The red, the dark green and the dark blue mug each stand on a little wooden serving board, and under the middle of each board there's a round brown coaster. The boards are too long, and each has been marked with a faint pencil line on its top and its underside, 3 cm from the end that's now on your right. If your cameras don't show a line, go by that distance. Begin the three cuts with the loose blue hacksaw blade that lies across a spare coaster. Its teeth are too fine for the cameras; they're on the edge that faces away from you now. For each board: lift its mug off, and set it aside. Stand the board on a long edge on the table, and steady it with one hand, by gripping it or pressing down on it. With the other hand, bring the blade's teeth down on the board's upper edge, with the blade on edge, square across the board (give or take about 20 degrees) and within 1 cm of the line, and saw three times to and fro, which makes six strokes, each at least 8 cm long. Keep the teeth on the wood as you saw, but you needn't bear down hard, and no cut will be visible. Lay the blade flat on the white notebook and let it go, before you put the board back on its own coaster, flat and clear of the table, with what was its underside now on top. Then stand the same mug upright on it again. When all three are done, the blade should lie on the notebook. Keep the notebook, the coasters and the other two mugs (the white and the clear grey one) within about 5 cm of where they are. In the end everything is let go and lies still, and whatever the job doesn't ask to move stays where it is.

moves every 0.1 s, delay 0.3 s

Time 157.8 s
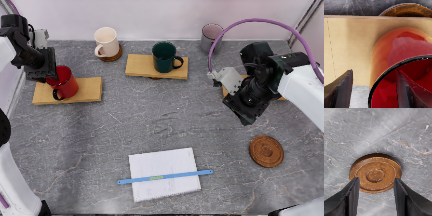C561 R562651330494598519570491570036 L399661371497592540600499510042

R550482558507544510500 L500446481506501502500
R550487559507543509500 L501451476503501502500
R543498555507536508500 L506461467499505502500
R537507551506529507500 L512468459496509502500
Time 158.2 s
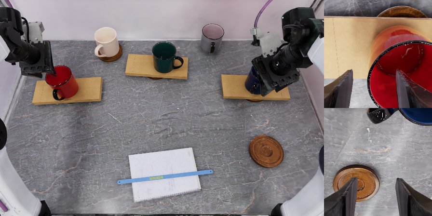C561 R580642349498595530595492531040 L399651371497588547600498509042

R525514537503519504500 L524480446493517503495
R517515529502512503500 L534490437491523504495
R508513516500507501500 L545511428487530506495
R505507509500504501500 L552524426485534507500
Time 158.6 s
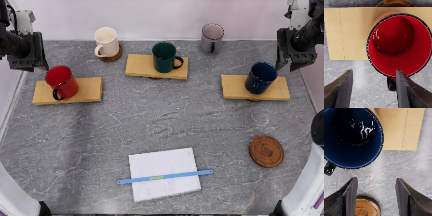C561 R594639367503592539600498497040 L401638366498586551600500505042

R504504505 L553535426483536508500
R504504504 L552538426483536509500
R503505504 L550538427484535510500
R503506504 L548537426486535510500
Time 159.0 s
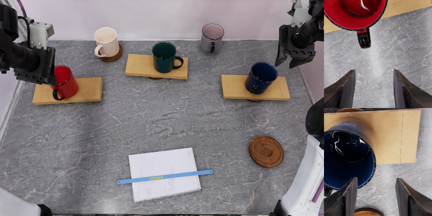C561 R596642372504592539600500490040 L415637349507590544597503477037

R503506504 L546535426487534511500
R503505504 L543535427488533513500
R502502504 L541535429489533514500
R502498504 L539537430490533516500
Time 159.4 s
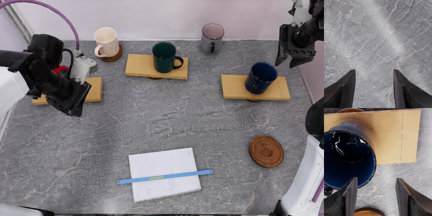C561 R596642372504592538599500489040 L435647330516595527581503442037

R502496504 L537537431491533516500
R502497503 L536536434493532517500
R501499502 L530535441494528516500
L523536448494525517500
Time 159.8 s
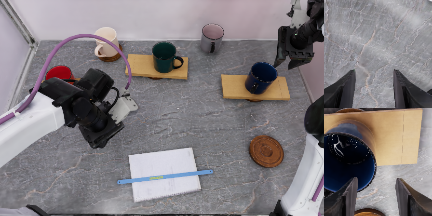C561 R596643372504593538599501489040 L455656309515598511552502415037

L509530461496516515500
L499523473497510513500
L490514486499504511500
L485510493500500509500
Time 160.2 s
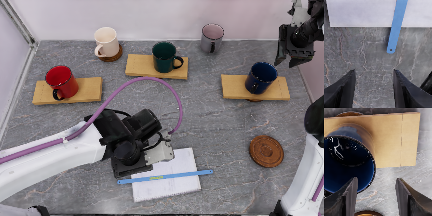C561 R596643373504592539599500489040 L472664291509600501517500401037

L483508496500499509500
L483507497500498508500
L483507496500498508500
L483507496500498508500
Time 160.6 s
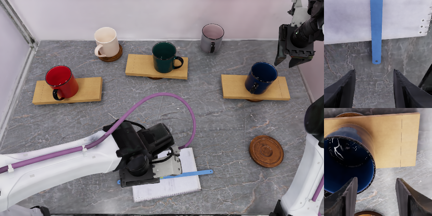C561 R596643373504592539599500489040 L475667288506600500510499401037

L485507496500499508500
L486506496499499507500
L490504496499500505500
L493502496499500503500
L496500497
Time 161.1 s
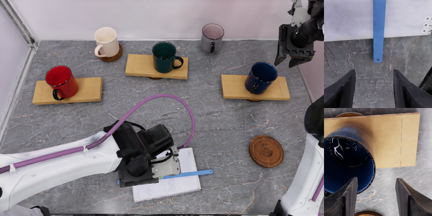C561 R596643373504592539599500489040 L473668288503600501512500401037

L499499498
hold
hold
hold
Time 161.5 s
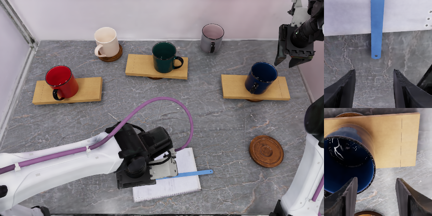C561 R596643373504592539599500489040 L471669287499600500512500401037

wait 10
R500503504502500499500
R500507508504500499500
R500517508505499499500
R499518509506499498500
R499516509507499498500
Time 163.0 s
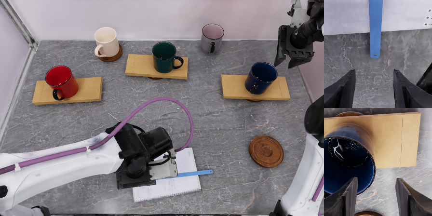C561 R596645373504592538599500489040 L471669287498600500512500401037

R500511511508499498500
R501507510507500498500
R500505508506500498500
R500499506505500499500
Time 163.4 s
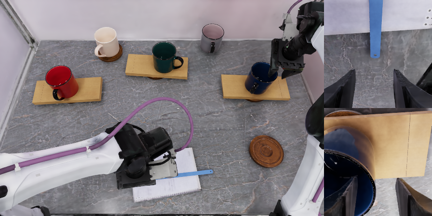C561 R596657372504594535599500489040 L471669287498600500512500401037

R499496504504500499500
R499490504504499499500
R499488504504500499500
R499487503504500499500
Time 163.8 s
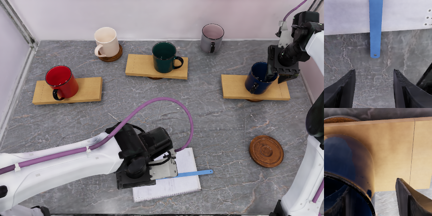C561 R596663372504593535599500489040 L471669287499600500512500401037

R499487503504500499500
R499487503504499499500
R499486503504500499500
R499486503504499499500
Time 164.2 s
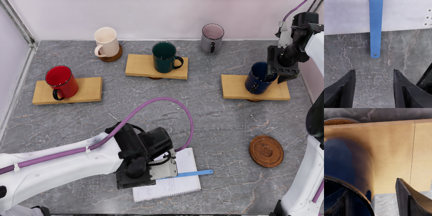C561 R596664372504593536599500489040 L471669287499600500512500401037

R499490502
R499497501
R499503500
R498505499
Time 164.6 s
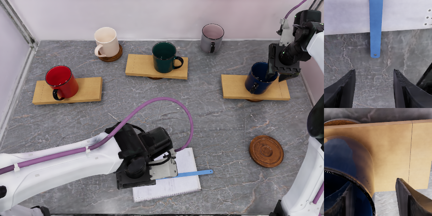C561 R596661373505592539599500489040 L471669287499600500512500401037

R498504499
R499504500
R499504500
R499504500
R499504500
R499504500
R499504500
R499503500
R500504500
R500503500
R500503499
R500503500
R500503500
R500503500
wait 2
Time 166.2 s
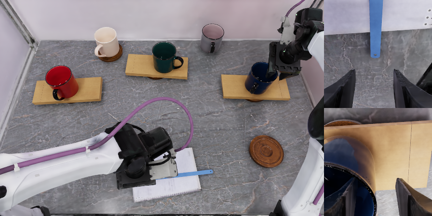C561 R596660373505592540599500489040 L471669287499600500512500401037

hold
R500498500
R500498500500501500460
R500498500500501500460
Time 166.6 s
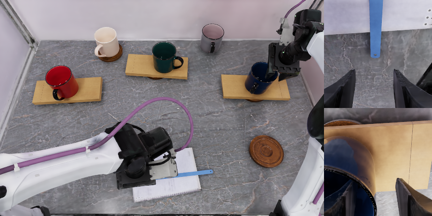C561 R596661373505592539599500489040 L471669287499600500512500401037

R500498500500500500474
R501498501501501500495
R500498501501501500495
R501498501501501500495
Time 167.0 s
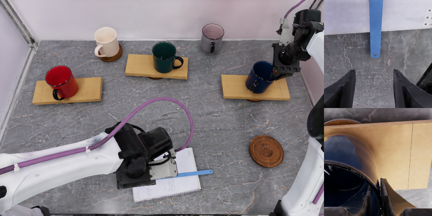C561 R596661373505592539599499489007 L471669287499600500512500401037

R500494500
R499490499500500501495
R498479500501500501495
R496468501502500501495
R486460505505497501495
R475458506507495500495
R453467502506490501495
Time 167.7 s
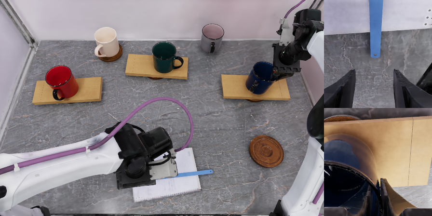C561 R596660372505593537599499489007 L471669287499600500512500401037

R436471499506486501495
R424471496507484501495
R420472491507483501495
R421474491507483502495
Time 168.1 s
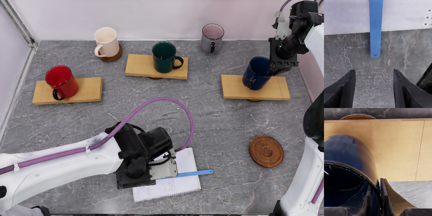C561 R588655373502593538600499495007 L471669287499600500512500401037

R424476493508484502495
R425479494507485502495
R425480493507485503495
R424479493507485503495
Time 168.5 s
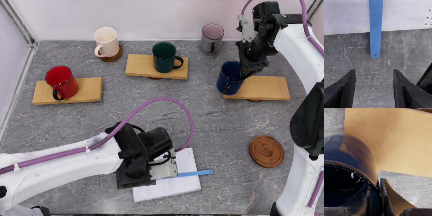C561 R563654369495593536599500516007 L471669287499600500512500401037

R425480493506485503495
R425480494506485503495
R425482495505485503495
R425489495503486502495
